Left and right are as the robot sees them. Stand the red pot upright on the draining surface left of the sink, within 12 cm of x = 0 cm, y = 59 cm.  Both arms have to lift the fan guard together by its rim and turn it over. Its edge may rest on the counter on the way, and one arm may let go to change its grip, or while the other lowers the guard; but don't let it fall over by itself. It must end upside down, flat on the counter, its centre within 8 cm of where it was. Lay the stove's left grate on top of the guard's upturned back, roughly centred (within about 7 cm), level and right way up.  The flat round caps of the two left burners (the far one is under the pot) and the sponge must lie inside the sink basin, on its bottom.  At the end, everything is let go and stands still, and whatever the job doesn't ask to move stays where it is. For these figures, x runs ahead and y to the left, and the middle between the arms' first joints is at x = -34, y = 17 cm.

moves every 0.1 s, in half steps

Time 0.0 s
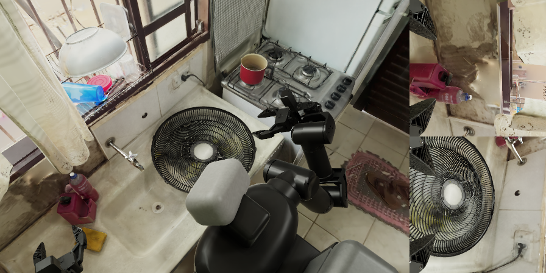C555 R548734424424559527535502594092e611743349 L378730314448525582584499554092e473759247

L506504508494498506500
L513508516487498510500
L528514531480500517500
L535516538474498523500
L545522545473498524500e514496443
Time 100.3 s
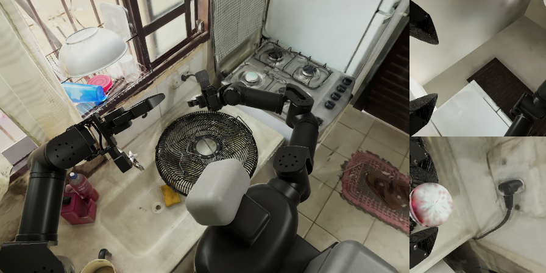C555 R486757479468570564587495549072e584697409 L475636377587476543483568571080e419662270

R359464302506450497500e477506506
R379460296507450499500e477504506
R404458293507450499500e479504504
R427458299508452500500e480504503
R448454309511454503500e480504503
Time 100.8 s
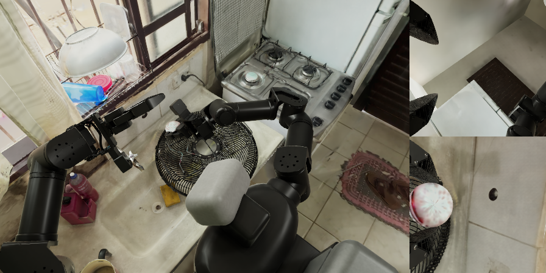C555 R461747428445566550559489580072e579698410 L475636377587476543483568571080e419662270

R466456322513456501500e483504503
R481458339513462504500e480504503
R492462359511466506500e483502503
R502468380510470504500e486502503
R506474407508476503500e487502501
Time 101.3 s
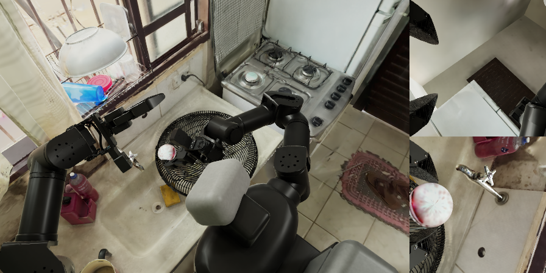C555 R458739392430561537533481593072e575699410 L475636377587476543483568571080e419662270

R506480432507484504500e490500501
R503486460506490503500e493500501
R500494483e494500500
R499496496
hold
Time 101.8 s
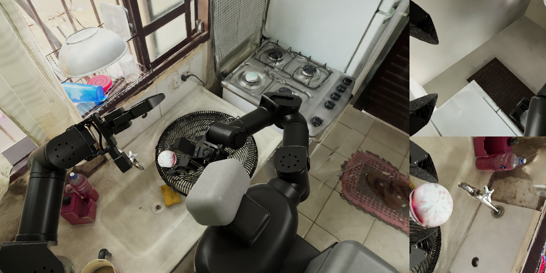C555 R459737385427559535527479594072e573699410 L475636377587476543483568571080e419662270

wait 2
R492506494496500499500e492502500
R475530483487500496500e475510500
R453566467477500494500e452522500
R438602449467500490500e432530497
R431632433466500486500e414536490
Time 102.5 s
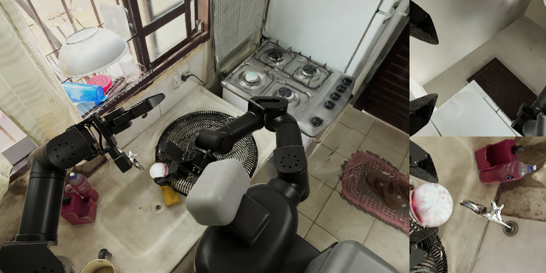C555 R448751376430567523527496596072e562704409 L475636377587476543483568571080e419662270

R429654423469500483500e398538483
R434670416475500480500e390538471
R444678421482500482500e387534463
R452676429492498486500e393530455
R463666446503494489500e400524447
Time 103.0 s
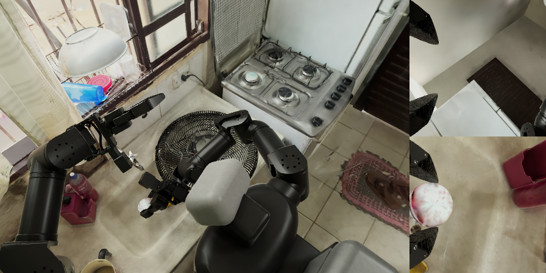C555 R432793355439579509527510596072e536712401 L475636377587476543483568571080e419662270

R469644463510492493500e408518445
R469616480514492500500e422514448
R470584493514492503500e439510453
R477558500514492503500e456506465
R483530503510494504500e475502477
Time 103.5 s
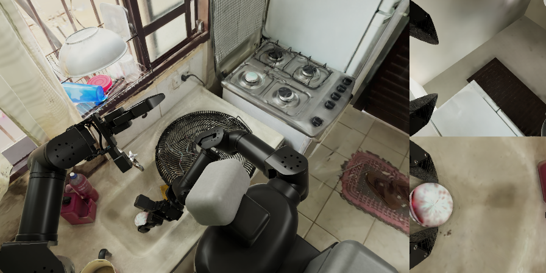C555 R425816350437577512520501598072e519715390 L475636377587476543483568571080e419662270

R493512501e489500491
R499504504
R497500503
hold
hold
R499496501500500500520
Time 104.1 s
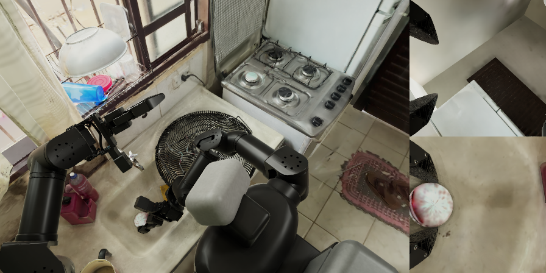C555 R424817351437577513520500598072e518716389 L475636377587476543483568571080e419662270

R499494501500500500520
R500496500500500500516
R503502500499500499507
R504502501
hold
